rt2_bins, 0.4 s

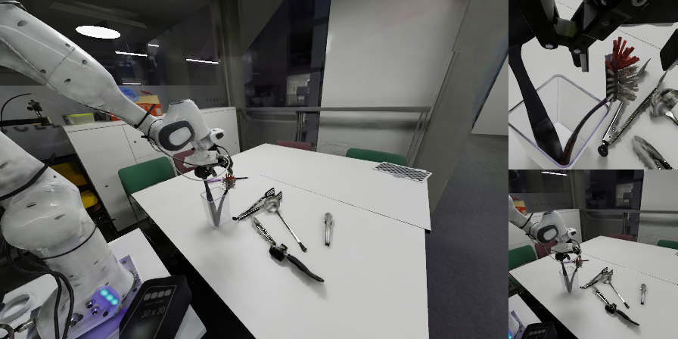R 492 -13 263, 37 0 -93, 49 -85 19, 74. Camera 107 -589 586, 65 64 -41, 68 -73 -6

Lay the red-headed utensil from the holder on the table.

0 128 128 128 128 128 128 39
